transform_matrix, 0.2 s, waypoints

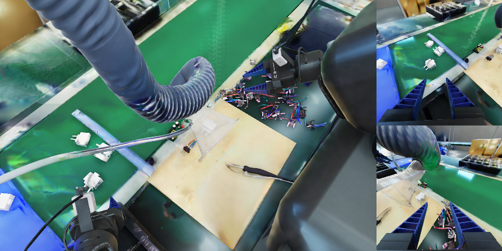R 368 -294 138, 72 60 -35, 64 -77 0, 58. L 425 276 114, 71 -43 -56, -53 -85 -1, 53. Camera 117 275 844, 34 -39 -86, -75 -66 0
right matrix: 0.273 0.637 0.721 0.368 0.225 -0.771 0.596 -0.294 0.935 0.000 -0.354 0.138; gripper: 0.058
left matrix: 0.471 -0.530 0.706 0.425 -0.303 -0.848 -0.435 0.276 0.829 -0.009 -0.560 0.114; gripper: 0.053

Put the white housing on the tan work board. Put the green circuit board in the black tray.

right matrix: 0.257 0.726 0.638 0.375 0.282 -0.688 0.669 -0.287 0.924 0.008 -0.381 0.124
left matrix: 0.446 -0.593 0.670 0.446 -0.316 -0.805 -0.502 0.252 0.837 0.012 -0.546 0.096; gripper: 0.052
